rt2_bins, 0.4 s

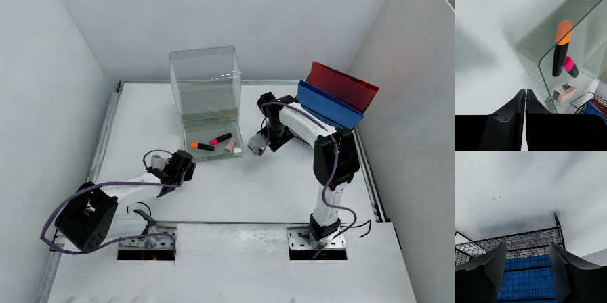R 369 -194 114, 10 -10 -99, 78 62 2, 50. L 267 161 60, 68 -1 -74, 72 -16 67, 0. Camera -166 17 965, 48 0 -88, 0 -100 0

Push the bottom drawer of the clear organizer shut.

0 128 128 128 128 128 128 113 131 129 102 126 114 130 255
